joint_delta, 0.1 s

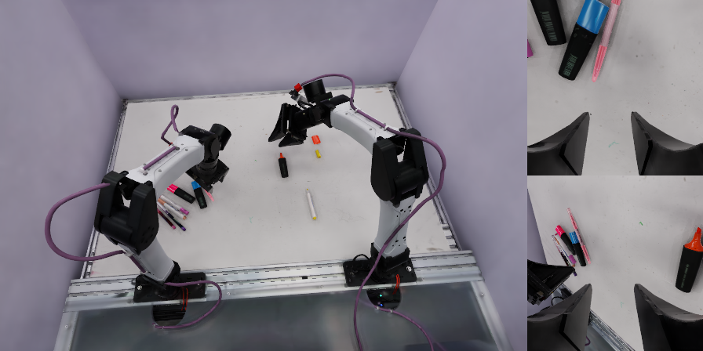R joints 20 114 92 -32 -35 34, 404 -39 143, 24 70 -68, 5 -70 -71, 45. L joints -27 98 74 -62 -17 -76, 288 171 92, 19 23 -96, 75 -66 -1, 43. Camera -137 27 889, 48 -2 -87, -7 -100 -2

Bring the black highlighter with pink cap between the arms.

R499478503496481502501 L572463452517481524501
